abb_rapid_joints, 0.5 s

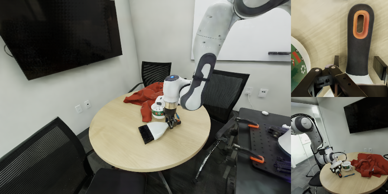R joints -1 41 1 -123 -28 169 -29, 557 16 21, 10 -8 -99, -80 59 -13, 60. Camera 295 570 570, 54 -69 -47, -82 -56 -11
MoveAbsJ [-1.2,41.0,0.7,-123.4,-27.6,168.9,-28.7], vmax, fine, tool0;
g_MoveTo 59.6;

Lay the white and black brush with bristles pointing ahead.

MoveAbsJ [-1.2,41.0,0.7,-123.4,-27.7,168.9,-28.1], vmax, fine, tool0;
g_MoveTo 19.9;
